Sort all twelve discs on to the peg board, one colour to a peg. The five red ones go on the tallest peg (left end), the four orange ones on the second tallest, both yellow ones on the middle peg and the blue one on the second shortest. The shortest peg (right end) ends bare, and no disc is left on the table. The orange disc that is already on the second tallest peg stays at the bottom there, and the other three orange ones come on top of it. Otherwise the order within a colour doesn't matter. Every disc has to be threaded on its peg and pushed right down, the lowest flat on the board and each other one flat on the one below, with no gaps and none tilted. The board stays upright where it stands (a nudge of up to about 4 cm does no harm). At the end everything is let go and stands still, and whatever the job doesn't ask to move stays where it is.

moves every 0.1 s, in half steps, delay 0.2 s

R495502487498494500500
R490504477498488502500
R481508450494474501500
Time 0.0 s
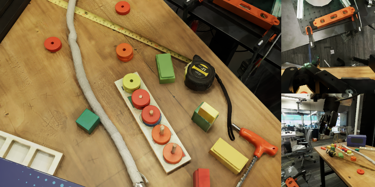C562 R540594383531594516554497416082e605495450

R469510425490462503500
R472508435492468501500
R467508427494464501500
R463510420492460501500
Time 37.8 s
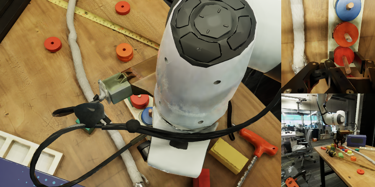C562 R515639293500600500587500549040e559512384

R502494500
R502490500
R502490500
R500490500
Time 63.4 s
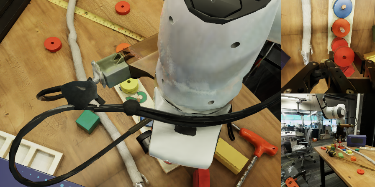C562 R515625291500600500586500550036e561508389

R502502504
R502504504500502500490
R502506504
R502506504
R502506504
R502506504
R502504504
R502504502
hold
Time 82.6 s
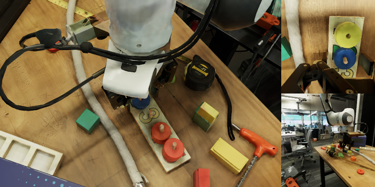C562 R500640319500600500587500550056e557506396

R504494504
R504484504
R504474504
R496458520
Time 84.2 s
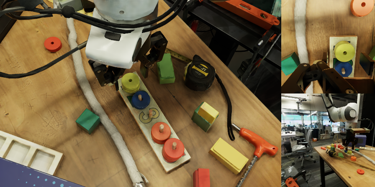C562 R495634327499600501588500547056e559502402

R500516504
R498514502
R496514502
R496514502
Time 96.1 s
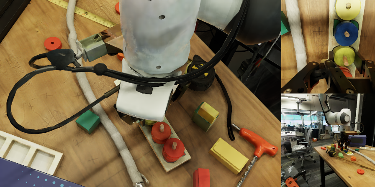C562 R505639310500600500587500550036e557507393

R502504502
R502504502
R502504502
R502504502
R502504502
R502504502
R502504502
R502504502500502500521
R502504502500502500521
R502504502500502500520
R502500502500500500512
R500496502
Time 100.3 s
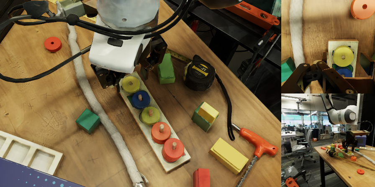C562 R495638328499600502588500548056e557503401

R502508498
R500508498
R500506498
R500506498
R502504496
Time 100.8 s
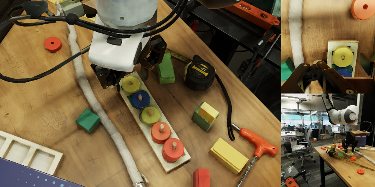C562 R495638328500600500587500549056e557503401

R502502496
hold
hold
hold
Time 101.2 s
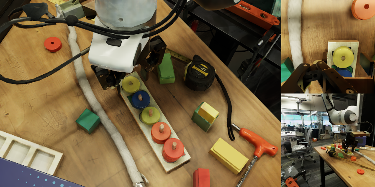C562 R495639328501600500587499549056e557503401

hold
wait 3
R498498498500500502463
R498498498500500502463
R500498500500500500465
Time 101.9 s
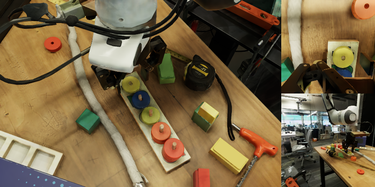C562 R495639328501600500587500549055e557503401

R500498500502500500475
R500500502502500500483
R500500502502500500483
R500500502502500500483
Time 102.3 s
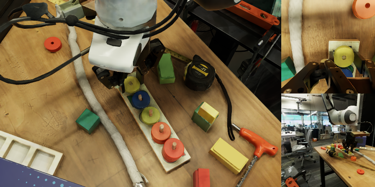C562 R495639328500600499587500549036e557503401

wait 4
R504492504
R505486507
R507476507
R507468507
R504460504
R502456500
R509458491
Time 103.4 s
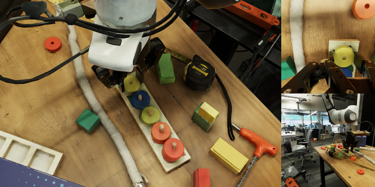C562 R495637328500600500587500549036e557503401

R516464483
R532466463
R541466450
R539470451
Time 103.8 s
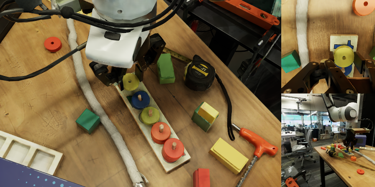C562 R495633326500600500587500550036e559502402

R534478455
R525486464
R521494470
R517498473
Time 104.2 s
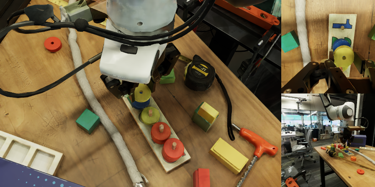C562 R501629318500600499587500550036e560502401

R514502477
R512504479
R507504485
R507506487
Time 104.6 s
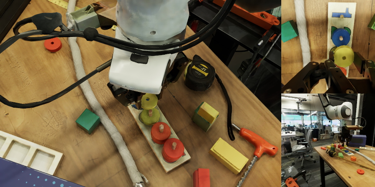C562 R503628314500600499587501550036e561502399

R507508487
R507512487
R507512487
R505508490
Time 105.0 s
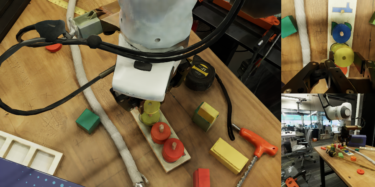C562 R504629312500600499587500550036e561503398

R503506492
R500502496
hold
hold
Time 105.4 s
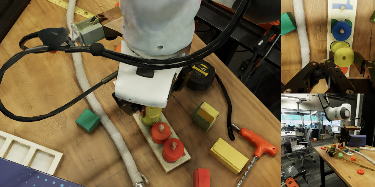C562 R505630311500600500587500550036e560504397

hold
hold
hold
hold
hold
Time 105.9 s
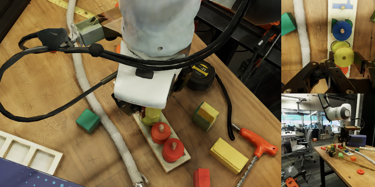C562 R505630310500600500587500549036e560504397

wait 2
R500502500
R500504500
R500504500
R500504500
R500504500
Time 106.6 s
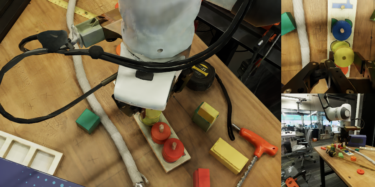C562 R505630310500600500587499549036e560504397

hold
R498504500
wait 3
R498502498
hold
R498504498
R498504498
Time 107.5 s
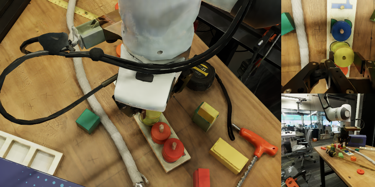C562 R505631311501600501587499549036e559504396

R498504498
R498502498
R498502498
R498502498
R498504498
R500504500
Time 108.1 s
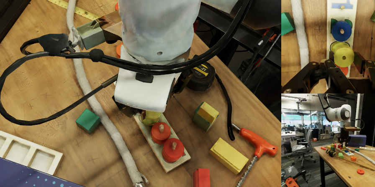C562 R505631310501600501587499549036e559504396

R500506502
R500508502
R500512502
R500516502
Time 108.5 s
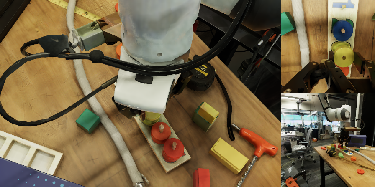C562 R505632310500600500587500549036e559505396

R500518502
R502520502
R502520504
R502518504
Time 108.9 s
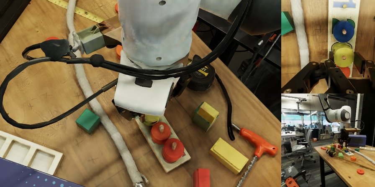C562 R505634310500600500587500549036e558505395

R502512504
R502506504
R502504504
R502504504
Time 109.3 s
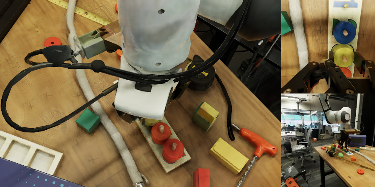C562 R505636310500600500587499549036e558506394

R502504504
R502504504
R502504504
R502504504
R502504504
R502504504
R502504504500498500521
R502504504500498500521
R501504506500498500520
R500500504500500500512
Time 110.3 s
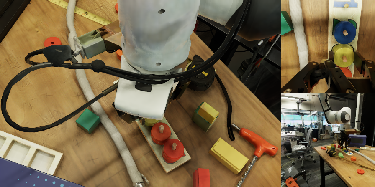C562 R505637310500600500587500549040e558506394

R498494502
R498492500
R498492498
R498492498
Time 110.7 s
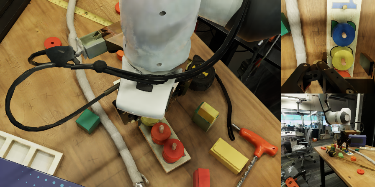C562 R505638310500600500587500549056e557506394

R498492498
R500492498
R500494500
R500494500
R502484502
R502474502
R501446510
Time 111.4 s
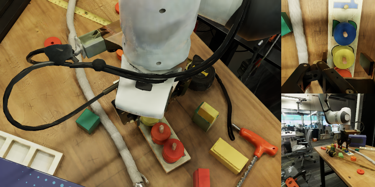C562 R505637310500600500587500549056e558506395

R502422520
R497432550
R493450576
R493476600
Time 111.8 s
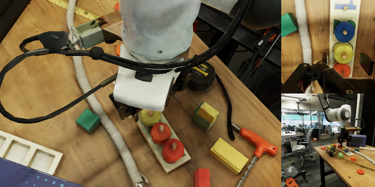C562 R504630310498600499587502549056e560504397

R500496586503498494500
R502502589501498494500
R504504589
R499502596
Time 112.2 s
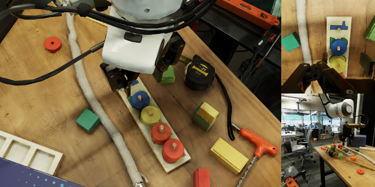C562 R500625321498600500587501549056e563500404

R499500576
R497500578
R497500580
R496500590
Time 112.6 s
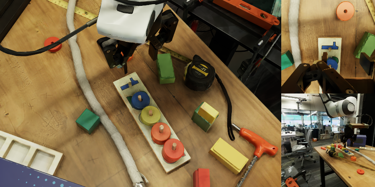C562 R499625333500600502587500549056e565497409

R497500572
R497500576
R497500578
R494500590
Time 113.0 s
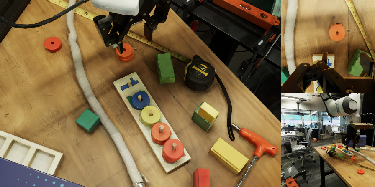C562 R496625345500600502587499549056e568495413

R496500570
R495500574
R495500576
R494500588
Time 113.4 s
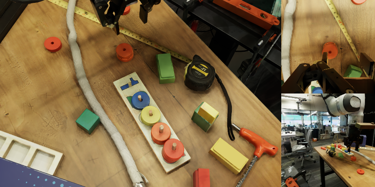C562 R494625356500600502587499549056e570494418

R496500570
R495500572
R493502576
R493504580
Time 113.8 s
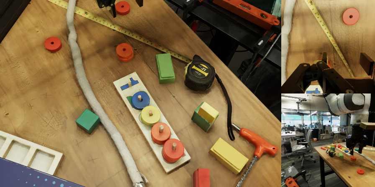C562 R492625367500600502587499549056e573493422

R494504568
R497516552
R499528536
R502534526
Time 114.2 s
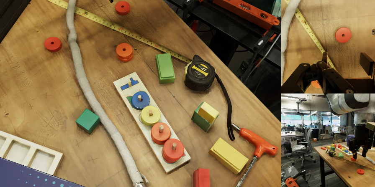C562 R490626378501600501587499549056e574492425

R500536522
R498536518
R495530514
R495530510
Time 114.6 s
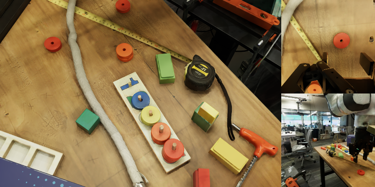C562 R491629382500600500587500549056e574492425

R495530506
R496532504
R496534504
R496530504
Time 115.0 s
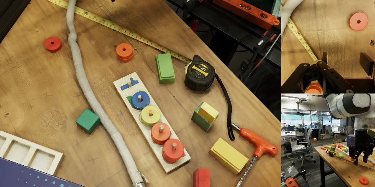C562 R491631383500600501587500549056e573493425

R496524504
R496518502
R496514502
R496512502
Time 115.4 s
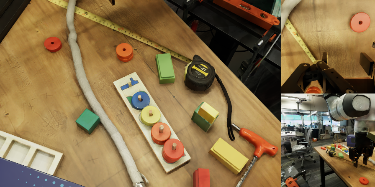C562 R491634383500600501587500549056e571493423

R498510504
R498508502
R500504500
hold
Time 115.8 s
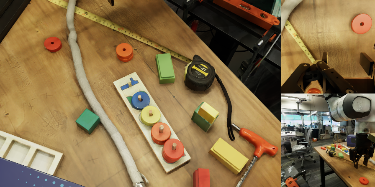C562 R490635384500600500587500549056e570493423

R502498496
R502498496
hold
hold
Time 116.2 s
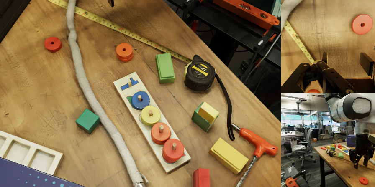C562 R490636383500600500587500550056e569494423

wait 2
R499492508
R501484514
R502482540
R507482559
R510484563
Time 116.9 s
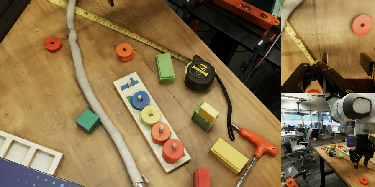C562 R490635384500600500587500549056e570493423

R512490563
R513494555
R514496547
R512498541
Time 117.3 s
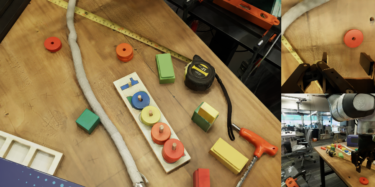C562 R489635392500600499587500548056e571493425

R509498535
R507496529
R506500521
R504504516
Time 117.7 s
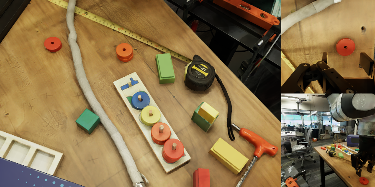C562 R490636397501600499588500548056e572493427

R503510512
R503512512
R501510510
R501506510
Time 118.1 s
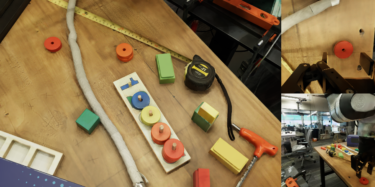C562 R491637398501600499587500548056e572493427

R499504510
R497504510
R497504508
R499504508
R500504504
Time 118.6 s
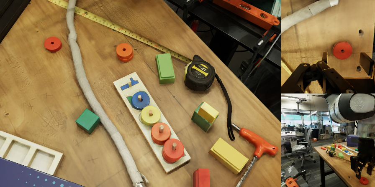C562 R491637399500600499587500549056e572493427

hold
hold
hold
hold
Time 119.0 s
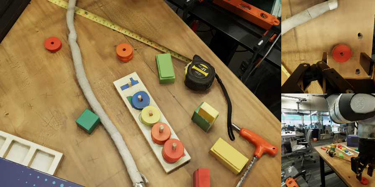C562 R491638400500600500587500550056e572493427

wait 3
R500506500
R500514500
R500520500
R502524500
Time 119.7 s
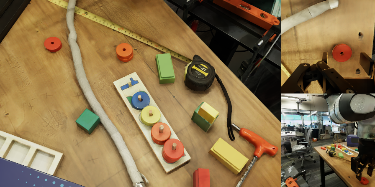C562 R491638399500600500587500550056e571493427

R502522500
R502518498
R500510498
R500506496
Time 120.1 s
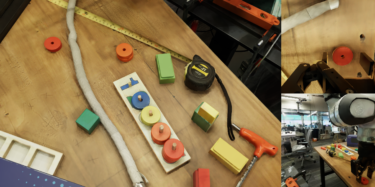C562 R491641400500600500587500550056e569493426

hold
hold
hold
hold
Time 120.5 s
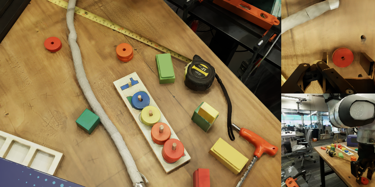C562 R491642400500600501587500550056e568494425

R500500498498500500489
R500500498500500500489
R500500498500500500492
hold
hold
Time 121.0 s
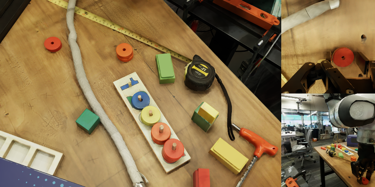C562 R491642399500600500587500550045e568494425

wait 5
R500500500500500500473
R500500500500500500473
R500500500500500500476
R500500500500500500483
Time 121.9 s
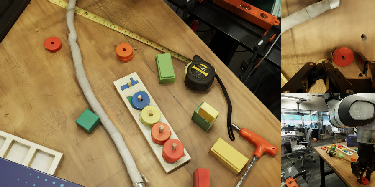C562 R491642399500600500587500550039e568494425

R500500500500500500483
R500500500500500500483
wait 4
R502492500
R504486500
R504476500
R504468500
R502450500
R504434500
R509408495
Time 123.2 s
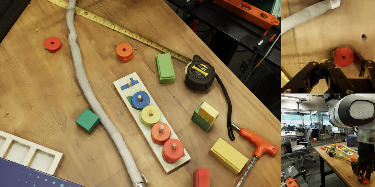C562 R490641399499600500587501550036e569493426

R511386487
R520402462
R526424438
R533452427
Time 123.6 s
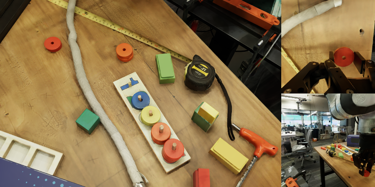C562 R490631397499600498586501550036e575492429

R534474419504502496490
R532484419504504496490
R528488418504504496490
R526492414505504494490
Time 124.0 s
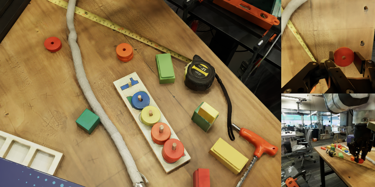C562 R493625385498600498586503551036e581491430

R524494412505504494490
R522496412505506494490
R520498410505506494490
R520498410505506494490
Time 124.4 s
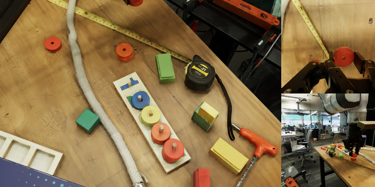C562 R497624371498600498586503552036e580492427

R520498410505504494490
R520498410505504494490
R520498410505506494490
R518496409505506494490
